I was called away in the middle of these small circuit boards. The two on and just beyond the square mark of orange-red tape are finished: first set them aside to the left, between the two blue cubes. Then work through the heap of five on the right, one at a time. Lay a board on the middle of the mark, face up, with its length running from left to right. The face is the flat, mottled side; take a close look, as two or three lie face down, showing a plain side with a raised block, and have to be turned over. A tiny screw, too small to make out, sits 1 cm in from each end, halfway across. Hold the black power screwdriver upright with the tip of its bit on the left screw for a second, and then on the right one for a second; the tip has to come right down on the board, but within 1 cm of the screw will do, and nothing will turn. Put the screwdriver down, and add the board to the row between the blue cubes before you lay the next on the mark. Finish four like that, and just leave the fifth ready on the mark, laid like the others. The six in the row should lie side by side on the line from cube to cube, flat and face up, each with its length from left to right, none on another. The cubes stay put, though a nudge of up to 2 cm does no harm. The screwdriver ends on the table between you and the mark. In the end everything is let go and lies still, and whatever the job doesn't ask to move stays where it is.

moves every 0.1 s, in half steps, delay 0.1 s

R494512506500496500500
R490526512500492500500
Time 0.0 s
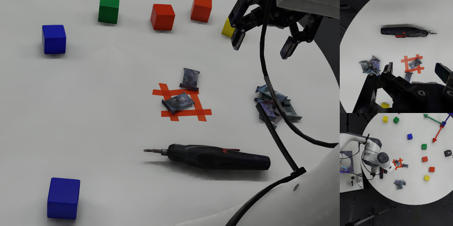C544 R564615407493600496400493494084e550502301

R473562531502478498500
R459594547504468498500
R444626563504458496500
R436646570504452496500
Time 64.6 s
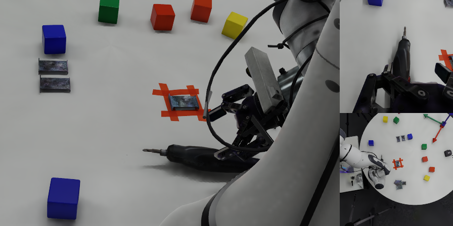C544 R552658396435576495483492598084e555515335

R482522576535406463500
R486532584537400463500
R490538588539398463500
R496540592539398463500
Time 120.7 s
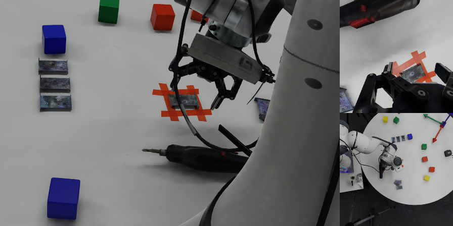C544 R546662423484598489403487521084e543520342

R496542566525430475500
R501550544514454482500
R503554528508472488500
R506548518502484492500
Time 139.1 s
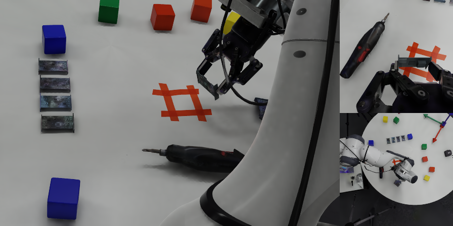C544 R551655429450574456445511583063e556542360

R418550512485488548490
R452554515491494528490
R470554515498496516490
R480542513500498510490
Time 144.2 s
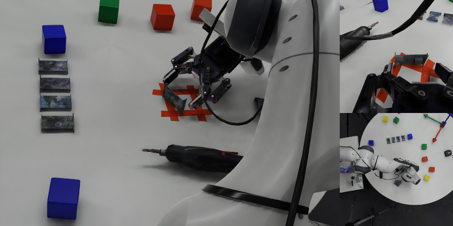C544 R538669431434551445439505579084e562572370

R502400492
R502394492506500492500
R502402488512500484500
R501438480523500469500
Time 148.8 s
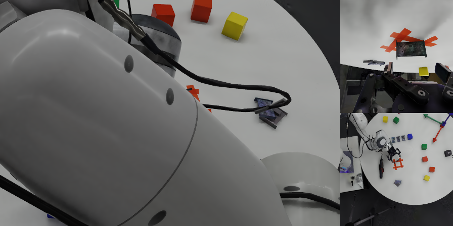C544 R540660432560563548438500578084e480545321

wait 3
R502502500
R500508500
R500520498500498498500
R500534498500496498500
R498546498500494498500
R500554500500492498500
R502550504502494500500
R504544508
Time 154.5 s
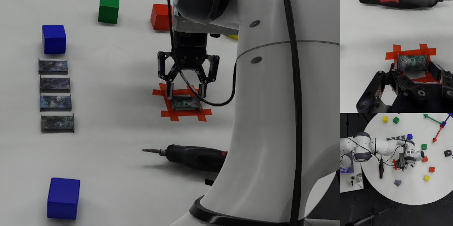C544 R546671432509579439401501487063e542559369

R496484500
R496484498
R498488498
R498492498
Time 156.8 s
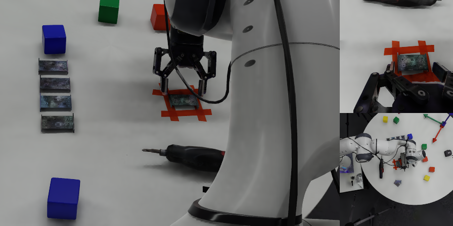C544 R544672434509577437401500485084e541565370

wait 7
R500486500
R500472500
R500440498500504500500
R500412494
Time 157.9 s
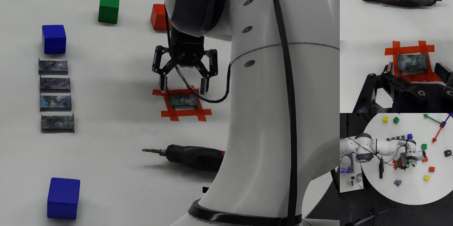C544 R545671434509577437401500486084e541564370

R501410478502522500500
R501420460502538500500
R506448428500564500500
R511470402498584500500
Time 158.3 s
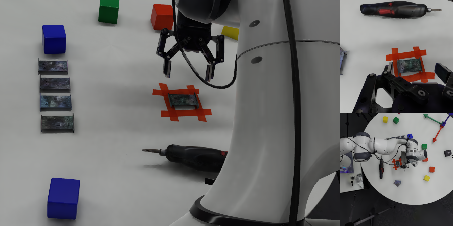C544 R545660434502578437400500496084e543557368

R515486388498596500500
R513490380498602500500
R507486374500604498500
R501482370500604496500
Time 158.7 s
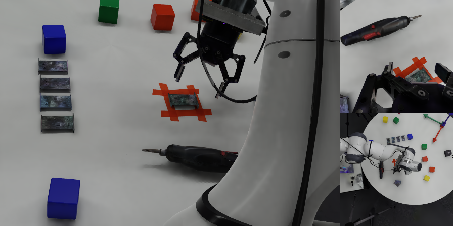C544 R548659423472576442409498541084e550543362

R497478368498604496500
R496478364498604496500
R496478364498604496500
R498480364496604494500
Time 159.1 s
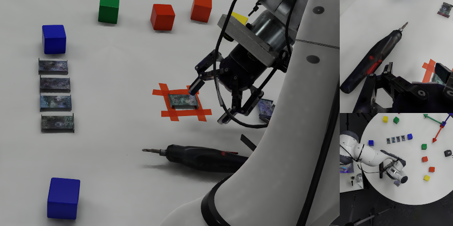C544 R550658410445575463442498582084e555528350

R497482374496594494500
R497484384496584494500
R492498408496560494500
R490512430496542494500
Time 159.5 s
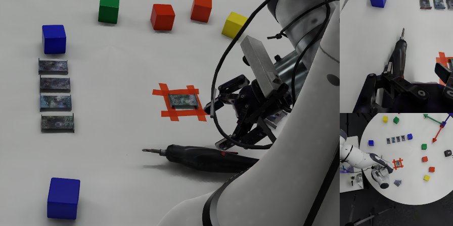C544 R552657396434575493488498599084e557516336

R489518450496524496500
R491522466496514496500
R495516474496506496500
R497512478498504496500
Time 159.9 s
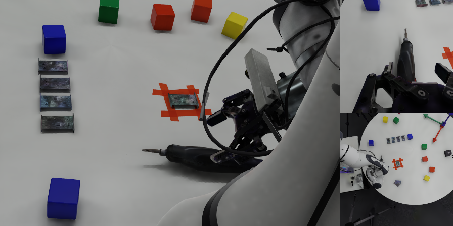C544 R551659392434575499497499600084e557514332

R497510478498502496500
R497510478498502496500
R497510478498502496500
R497510478498502496500
R495508480
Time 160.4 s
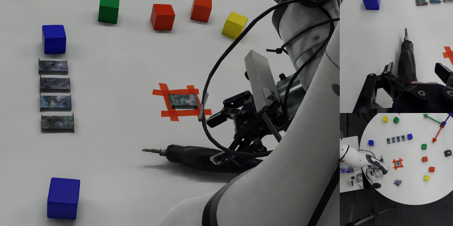C544 R551660392434575499498499600084e557514332

R496502486
R498496494
R500492498
R500490502
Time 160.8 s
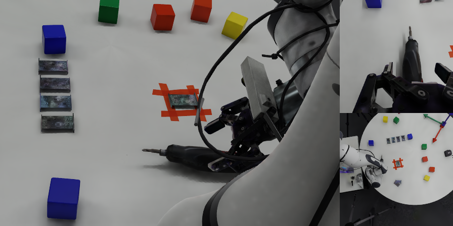C544 R551661389435576499498500600084e557513332

R500492500
hold
hold
hold
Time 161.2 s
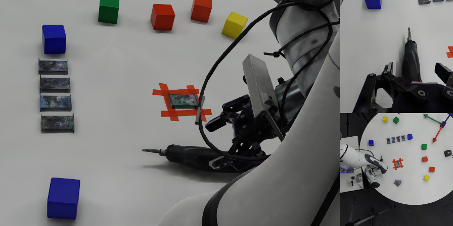C544 R551660389435576499498499600084e557513331

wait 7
R500508502
R500514502
R500528504498500504500
R502544506498500508500
R504556510500500512500
R506564514502498514500
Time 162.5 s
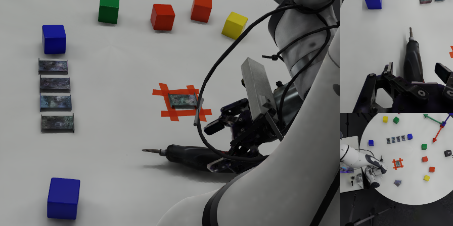C544 R550662389434575499499501600084e557514332

R506556516502496514500
R504544518502496512500
R502528518502496510460
R500514518504498508460
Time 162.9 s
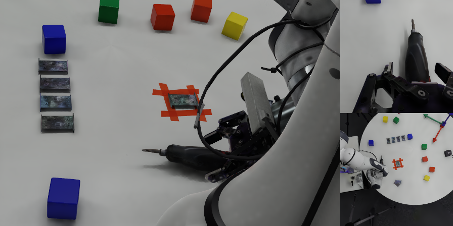C544 R551669388432573498499502600083e560519339

R500506516504498506460
R500502514504498506460
R500502512504498506460
R500502512504498506460
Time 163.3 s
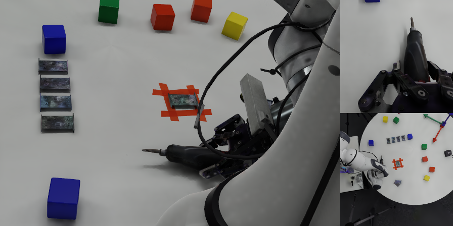C544 R551670389431572498499501600046e560520341

R502504510504498504460
R502504508502498502460
R502504506502500500460
R502504506500500500460
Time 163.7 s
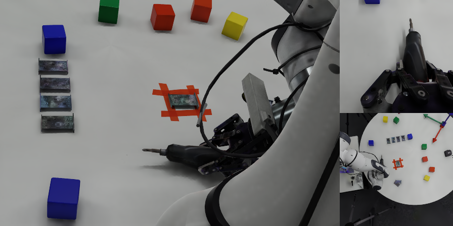C544 R551670390429571498498500600044e561521341

R502504502
R502504502
R502504500
R502504500
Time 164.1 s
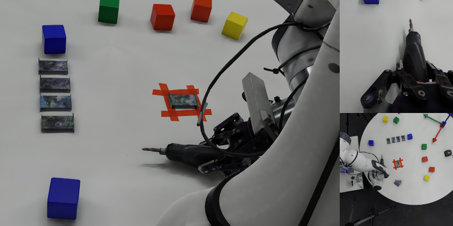C544 R551670391429570499498500600044e561521341

R502490498
R502476498
R502438496
R502402496500500496490
R498380502500498486490
R490366508501498476490
R476378517503498458490
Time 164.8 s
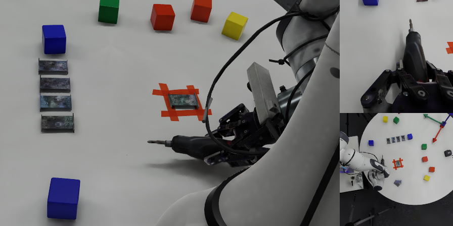C544 R553664394431573499497499600044e559518337

R469398525504498442490
R465416529506498432490
R463426533508496430490
R467430537510498428490
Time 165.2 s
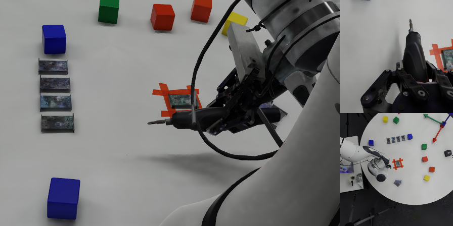C544 R551653402455589498494499600044e551510326

R475432539510498428490
R479434543512498430490
R483434548514498430490
R483432554516498430490
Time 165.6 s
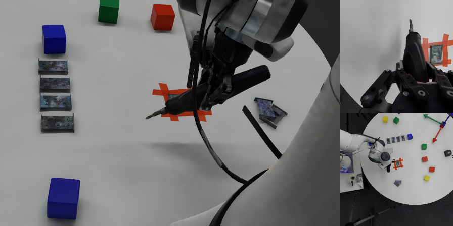C544 R547646410492600499489500599044e546507320

R482430562516498430490
R482430566516498430490
R484432568514498430490
R486434574512498428490
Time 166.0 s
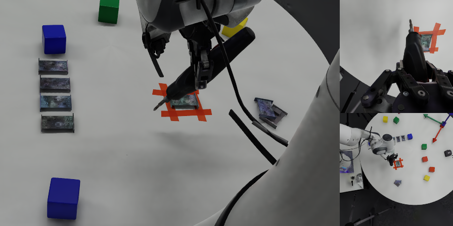C544 R545639418528596505485499599044e541507320

R486438578512498426490
R488442576512498432490
R488448574514498438490
R492464558511498454490
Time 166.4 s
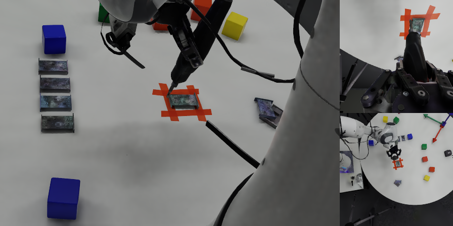C544 R542633426558581509483502599044e535511327

R497478544509498466490
R501484528509500480490
R506484518506500486490
R506474512506500490490
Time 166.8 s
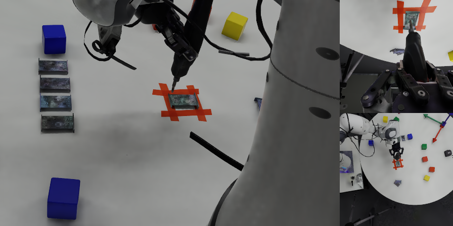C544 R541635431569572510483502598044e530516334

R504466510506498492490
R504462508508498492490
R504462506508498492490
R504462504506498494490
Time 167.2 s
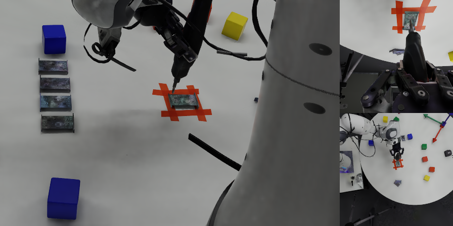C544 R541636432570571510483502599044e529517336

R504464504506498494490
R502466502506498494490
R500472498
R500482496
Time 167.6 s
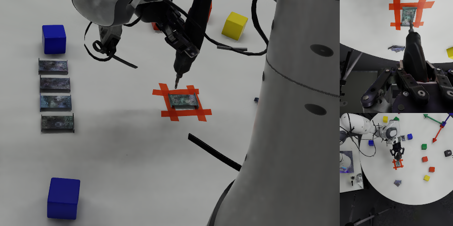C544 R542633434572569512482501598044e529517335

R502492494
R504500492
R504504492
R504506492
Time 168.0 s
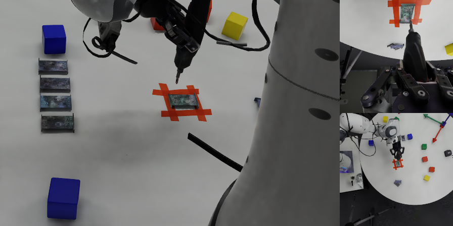C544 R541631434572568513482500598044e529516334

R500504496
hold
hold
hold
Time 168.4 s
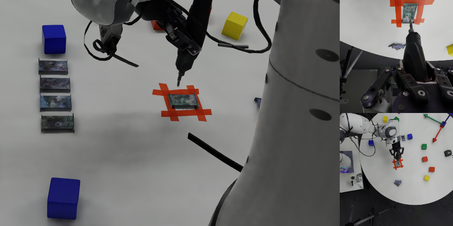C544 R542631433572568513482500598044e529516334

hold
hold
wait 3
R502508500
R502514500
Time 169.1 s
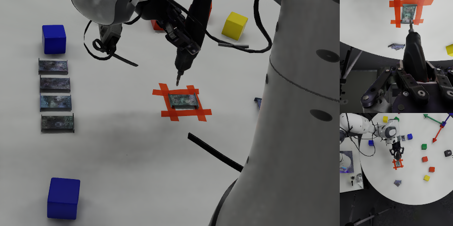C544 R542631433572568513482500598044e529516334

R506530502
R508544502
R508548504
R506546506
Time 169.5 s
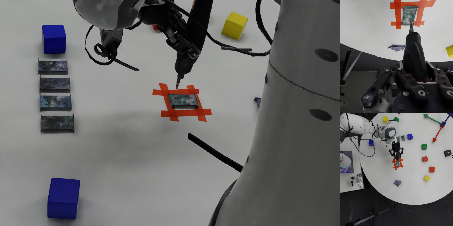C544 R542634432572568514482499598044e529516334

R502534508
R500522510
R500514510
R500510510
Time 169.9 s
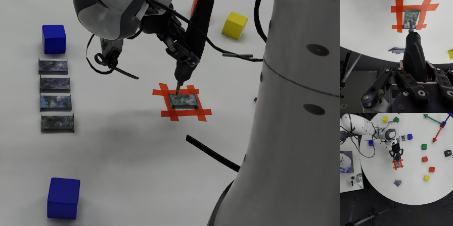C544 R543638432572568514482500598044e528517336

R500510510
R500508510
R500506510
R500502508
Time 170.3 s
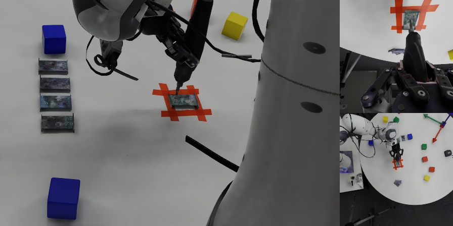C544 R543639432572568514482500598044e528518336

R502504504
R502504502
R502512498
R502520498
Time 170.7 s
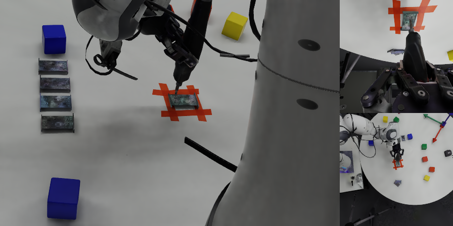C544 R543640433572568513482500598044e528519338

R502520498
R502518498
R502510500
R500506500
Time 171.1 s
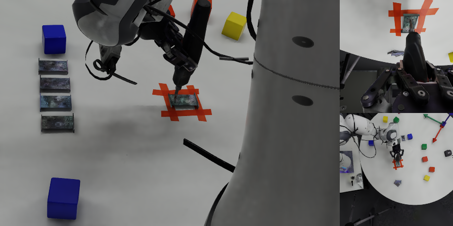C544 R543642433572568513482500598044e527520339

R500506500
R500506500
R500506500
R500506500
R500506500
R500506500
R500506500
R500506500
R500504500
R500504500
R500504500
R500504500
R500504500
R500504500
R500504500
R498504500
R498504498
R498504498
R498504498
R498504498
R498504498
R498504498
R498504498
R498504498
R498504498
R498504498
R498496498
R498488498
R498468498
R498446498
R498434498
R500422496
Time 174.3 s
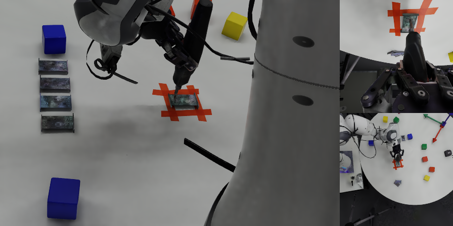C544 R543641434572568514482499598044e528519339

R514430492
R528440491
R548456491494500498490
R562466492492500498490
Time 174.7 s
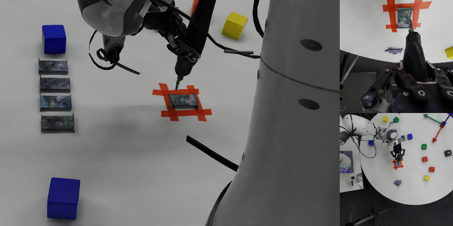C544 R544638436571569515482497598044e529518337

R558468492492498498490
R546470489494498496490
R526468485494498496490
R510468482494496496490
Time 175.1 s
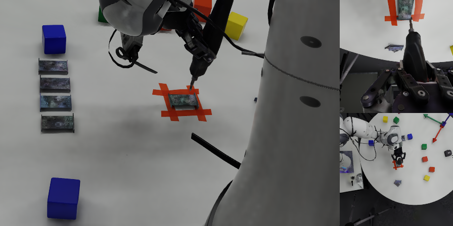C544 R552638437571569513484497599044e531518338

R502468482494496496490
R502466482494496496490
R504466482494496496490
R504466482494496496490
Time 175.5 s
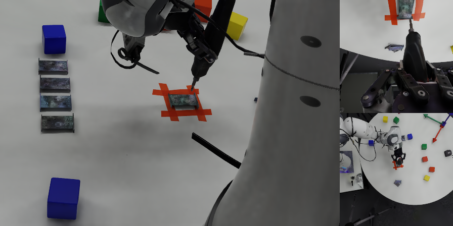C544 R553638437571569514483498599044e531518338

R504466482496498496490
R504470482
R502482484
R500498488
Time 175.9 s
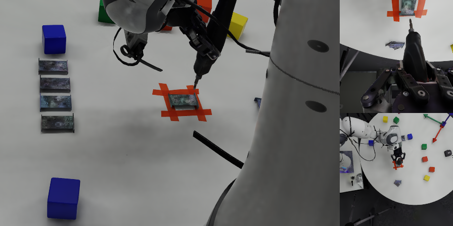C544 R553635436571569514482499598044e532517336

R500518494
R500534498
R502536504
R500536508
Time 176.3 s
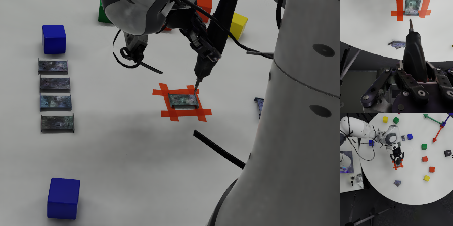C544 R553635434572569513482501598044e532516335

R498532514
R498526516
R498524516
R498522518
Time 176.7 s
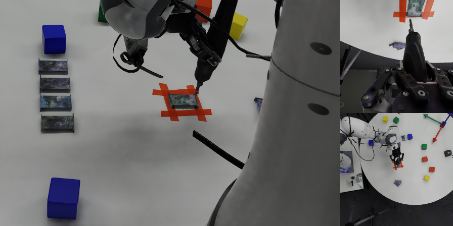C544 R554637433572568512481502598044e532516336

R496522518
R496522518
R496518516
R498512516
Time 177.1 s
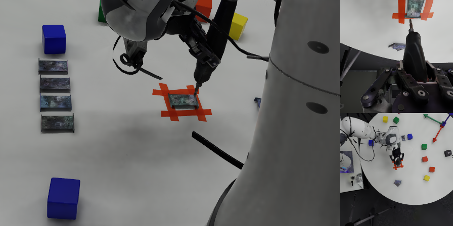C544 R553638433572569513482501598044e531517336

R498508514
R500508510
R500512506
R500518502
